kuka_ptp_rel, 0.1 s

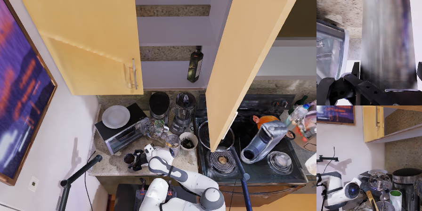R joints 66 -69 -101 -172 -28 151 -86, 303 184 142, 2 87 -48, -100 2 0, 83. Camera -254 -26 1528, 61 0 -79, 0 -100 0

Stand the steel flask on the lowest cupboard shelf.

PTP_REL {A1 -0.34, A2 -0.22, A3 -0.02, A4 -0.01, A5 -0.51, A6 -0.36, A7 0.22}
GRIP(83.2)
